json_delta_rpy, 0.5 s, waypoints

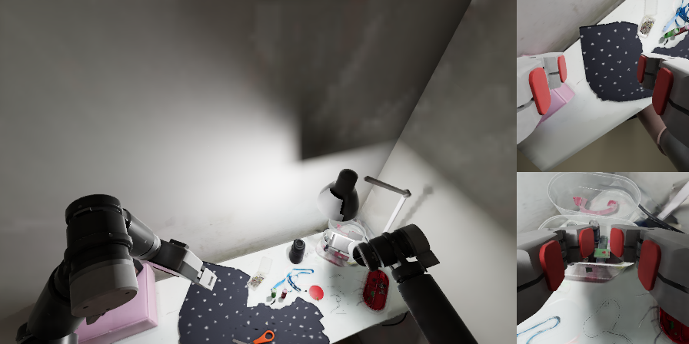R 518 -343 70, 51 -25 -82, -46 -89 -2, 23. L 338 170 238, 20 -7 -98, -37 -93 -1, 104. Base. Camera 77 -1 906, 69 -2 -72, -1 -100 1

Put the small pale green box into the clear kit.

{"right": {"position": {"x": 2.0, "y": -2.0, "z": -4.0}, "rotation": {"roll": -0.2, "pitch": 0.0, "yaw": 0.1}}, "left": {"position": {"x": 0.3, "y": -0.7, "z": -0.3}, "rotation": {"roll": -0.2, "pitch": -0.1, "yaw": 0.1}, "grip": 0.99}}
